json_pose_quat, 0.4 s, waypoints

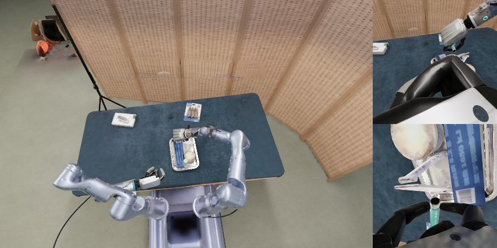R 454 -33 117, 17 -35 -92, 20 93 -31, 14, tips 16 98 103, 5 113 138, -6 83 88, -24 75 84, -40 78 72. L 216 127 246, 88 -23 -42, -24 -97 3, 33, tips -17 92 117, -6 121 143, 6 79 94, 21 77 76, 36 81 62. Camera -162 -35 1337, 52 -1 -85, -5 -100 -2
{"right": {"position": [0.454, -0.033, 0.117], "rotation": [0.102, 0.086, 0.977, -0.168], "gripper": 0.014, "thumb": [0.016, 0.098, 0.103], "index": [0.005, 0.113, 0.138], "middle": [-0.006, 0.083, 0.088], "ring": [-0.024, 0.075, 0.084], "little": [-0.040, 0.078, 0.072]}, "left": {"position": [0.216, 0.127, 0.246], "rotation": [0.078, 0.838, -0.092, 0.532], "gripper": 0.033, "thumb": [-0.017, 0.092, 0.117], "index": [-0.006, 0.121, 0.143], "middle": [0.006, 0.079, 0.094], "ring": [0.021, 0.077, 0.076], "little": [0.036, 0.081, 0.062]}}

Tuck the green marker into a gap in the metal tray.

{"right": {"position": [0.336, 0.037, 0.135], "rotation": [0.045, -0.145, 0.971, -0.184], "gripper": 0.003, "thumb": [0.016, 0.098, 0.104]}, "left": {"gripper": 0.039, "thumb": [-0.017, 0.093, 0.116], "index": [-0.006, 0.120, 0.143]}}
